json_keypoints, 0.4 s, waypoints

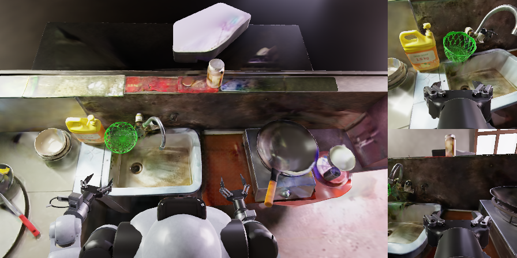R 288 -236 145, 96 11 -25, 10 -99 -2, 90. L 300 346 146, 79 -17 -59, -24 -97 -3, 90. Camera -5 2 1240, 44 -6 -90, -4 -100 5
{"right": {"points": [172.5, -248.2, 175.6, 282.2, -181.0, 146.4, 293.5, -290.1, 144.0]}, "left": {"points": [205.9, 367.1, 217.0, 287.3, 293.0, 144.2, 313.3, 399.6, 147.6]}}

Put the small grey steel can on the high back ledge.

{"right": {"points": [122.5, -377.3, 150.1, 240.6, -325.7, 121.6, 237.1, -435.4, 119.7]}}
